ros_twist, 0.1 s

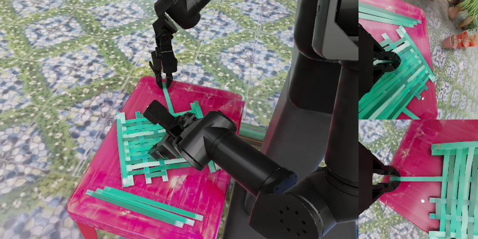R 447 -215 17, 0 0 -100, 86 51 0, 13. L 363 110 26, 58 -9 -81, -15 -99 -1, 0. Camera 127 585 767, 20 -64 -74, -95 -31 1

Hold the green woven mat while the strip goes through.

right_twist: {linear: {x: -0.010, y: 0.093, z: -0.006}, angular: {x: -0.06, y: -0.01, z: 0.17}}
right_gripper: {position: 0.000}
left_twist: {linear: {x: 0.000, y: 0.000, z: 0.000}, angular: {x: 0.00, y: 0.00, z: 0.00}}
left_gripper: {position: 0.000}
